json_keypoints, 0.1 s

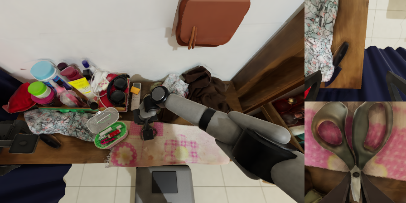R 418 130 16, 0 -1 -100, -16 99 0, 13. L 268 493 228, -1 2 -100, -100 -2 1, 89. Camera 230 101 630, 43 0 -90, 0 -100 0
{"right": {"points": [418.4, 130.7, 136.5, 420.5, 113.7, 16.5, 415.3, 146.6, 16.4]}, "left": {"points": [268.9, 490.6, 347.8, 213.6, 492.2, 228.2, 322.4, 494.7, 227.4]}}

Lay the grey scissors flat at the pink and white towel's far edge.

{"right": {"points": [418.3, 130.7, 136.5, 422.7, 100.5, 16.6, 413.1, 159.8, 16.3]}, "left": {"points": [268.7, 490.5, 347.7, 213.5, 492.2, 228.1, 322.2, 494.8, 227.4]}}
